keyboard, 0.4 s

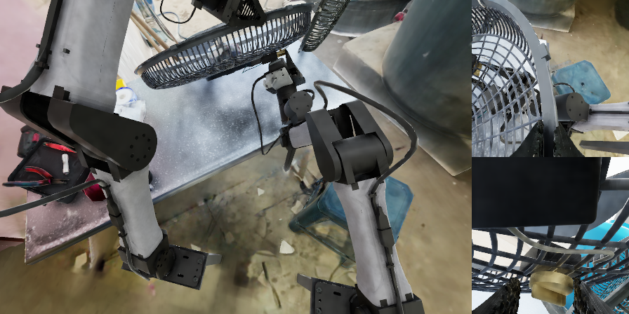R 88 414 525, -12 -39 91, 88 -47 -8, 38. L 19 224 393, 74 64 18, 41 -24 -88, 8. Camera 557, -9 89 44, 99 10 0

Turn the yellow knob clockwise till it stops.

R> d1 f1 w1 x16 L> d1 x8
